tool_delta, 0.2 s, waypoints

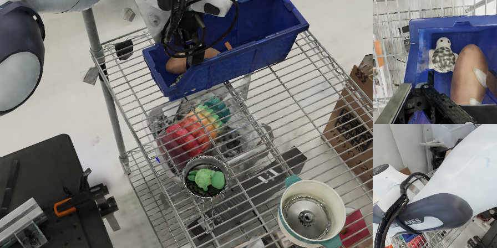R -5 809 686, -5 100 -4, -40 1 92, 71. Camera 904, 0 85 53, 100 0 0

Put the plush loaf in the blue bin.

R493505493499499499499
